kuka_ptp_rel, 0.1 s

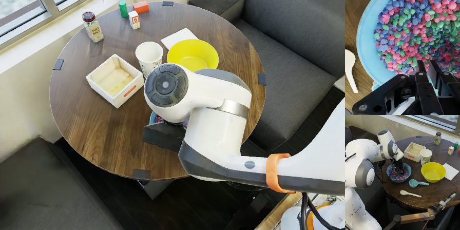R joints -5 -10 25 -137 -22 129 93, 475 106 63, 15 -31 -94, 86 50 -2, 13. Camera 264 332 666, 35 -30 -89, -64 -77 0

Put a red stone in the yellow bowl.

PTP_REL {A1 0.02, A2 -0.05, A3 -0.03, A4 0.00, A5 0.10, A6 -0.03, A7 -0.11}
GRIP(13.5)
